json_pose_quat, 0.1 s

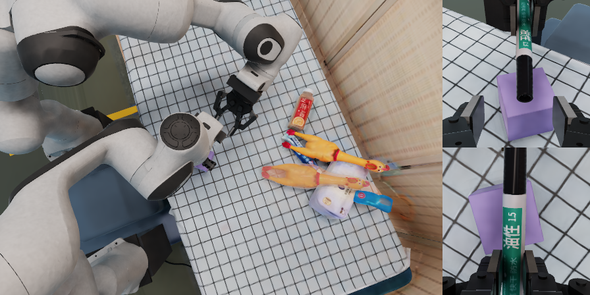R 366 -20 182, 0 -1 -100, 51 -86 1, 14. L 473 36 188, -71 -41 -57, -51 86 0, 46. Camera 389 -134 936, 7 15 -99, 93 -38 1
{"right": {"position": [0.366, -0.020, 0.182], "rotation": [0.005, 0.965, 0.263, 0.000], "gripper": 0.014}, "left": {"position": [0.473, 0.036, 0.188], "rotation": [0.448, 0.234, -0.854, 0.120], "gripper": 0.046}}

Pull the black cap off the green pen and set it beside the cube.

{"right": {"gripper": 0.000}, "left": {"position": [0.452, 0.030, 0.184], "rotation": [0.445, 0.233, -0.856, 0.122]}}
